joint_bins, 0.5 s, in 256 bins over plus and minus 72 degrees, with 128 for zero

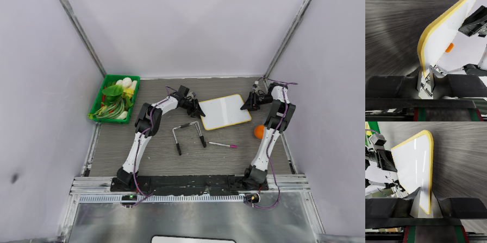R joints -22 148 125 -74 -51 -27, 454 -359 32, 23 75 -62, 13 -65 -75, 29. L joints -30 145 113 -23 47 -51, 409 -91 29, -3 -82 -57, 12 -57 81, 19. Camera -171 11 954, 50 2 -86, 0 -100 -2

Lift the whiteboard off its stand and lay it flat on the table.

128 128 128 128 128 128 1 128 128 128 129 128 128 0
